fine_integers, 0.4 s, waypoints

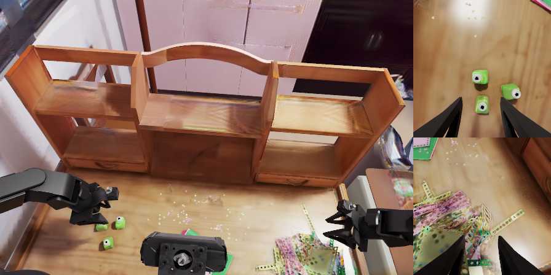R 321 -357 97, 22 63 -74, 94 -34 -1, 41. L 309 272 89, 6 -39 -92, -99 -16 0, 45. Camera 1 -25 859, 62 3 -78, 8 -100 2
32127,-35749,9741,-21227,-14914,-8141,4052,30923,27217,8933,21677,-18510,4442,4531

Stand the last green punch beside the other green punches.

32154,-35726,9762,-21222,-14912,-8152,4170,30659,29101,11397,21126,-17797,5461,4578
